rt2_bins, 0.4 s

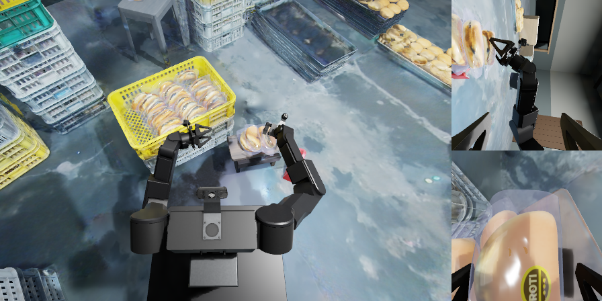R 581 -313 298, 49 19 -85, -24 -91 -34, 99. L 470 29 481, 31 -94 -13, 10 -10 99, 68. Camera -126 -44 1445, 46 0 -89, -1 -100 0

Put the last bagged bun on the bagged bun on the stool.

0 133 130 121 128 128 128 0 128 128 128 128 128 128 81
